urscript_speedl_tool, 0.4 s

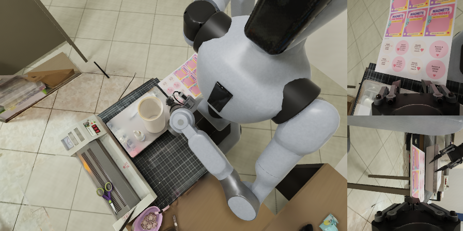R 169 873 577, -70 36 -62, -26 -93 -25, 1. L -4 863 348, -11 80 59, 74 47 -49, 44. Camera 904, 0 96 30, 100 0 0

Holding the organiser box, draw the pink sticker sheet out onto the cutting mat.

speedl(in_tool([-0.001, -0.003, -0.003, 0.00, 0.00, 0.00]), a=5) # right
rq_move(255) # right
speedl(in_tool([0.000, 0.000, 0.000, 0.00, 0.00, 0.00]), a=5) # left
rq_move(131) # left
